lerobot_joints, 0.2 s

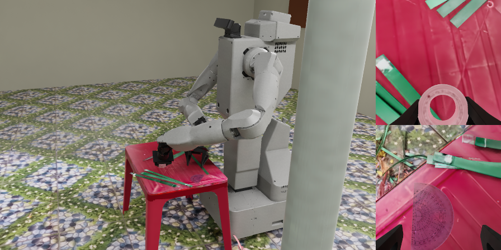R joints -33 -21 80 108 -72 -43 -46, 384 199 68, 39 49 -78, 74 -67 -5, 72. L joints 55 50 -83 -90 22 13 53, 534 113 55, -9 -57 -82, -99 17 -1, 40. Camera 979 1692 870, -33 -88 -34, -94 35 0
{"right_j1.pos": -32.7, "right_j2.pos": -20.9, "right_j3.pos": 79.5, "right_j4.pos": 107.9, "right_j5.pos": -72.5, "right_j6.pos": -43.0, "right_j7.pos": -46.2, "right_grip.pos": 80, "left_j1.pos": 54.7, "left_j2.pos": 49.9, "left_j3.pos": -83.3, "left_j4.pos": -89.7, "left_j5.pos": 21.6, "left_j6.pos": 12.5, "left_j7.pos": 53.1, "left_grip.pos": 45}

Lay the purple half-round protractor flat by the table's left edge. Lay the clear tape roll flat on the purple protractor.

{"right_j1.pos": -31.8, "right_j2.pos": -25.6, "right_j3.pos": 78.0, "right_j4.pos": 111.5, "right_j5.pos": -73.4, "right_j6.pos": -42.1, "right_j7.pos": -47.2, "right_grip.pos": 71, "left_j1.pos": 54.2, "left_j2.pos": 54.1, "left_j3.pos": -83.3, "left_j4.pos": -91.2, "left_j5.pos": 21.8, "left_j6.pos": 10.3, "left_j7.pos": 53.8, "left_grip.pos": 39}
